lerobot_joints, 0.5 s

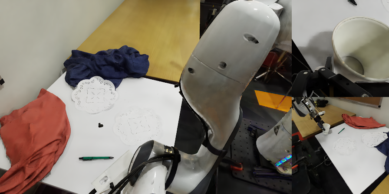R joints 23 46 13 -112 -66 134 -63, 491 250 64, 28 -44 -85, -50 -82 27, 88. Camera 409 514 747, 16 -71 -68, -95 -29 9
{"j1.pos": 23.0, "j2.pos": 45.7, "j3.pos": 13.3, "j4.pos": -112.5, "j5.pos": -66.2, "j6.pos": 134.3, "j7.pos": -63.5, "grip.pos": 100}

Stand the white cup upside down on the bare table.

{"j1.pos": 23.0, "j2.pos": 47.9, "j3.pos": 13.2, "j4.pos": -110.3, "j5.pos": -67.9, "j6.pos": 134.6, "j7.pos": -62.4, "grip.pos": 100}
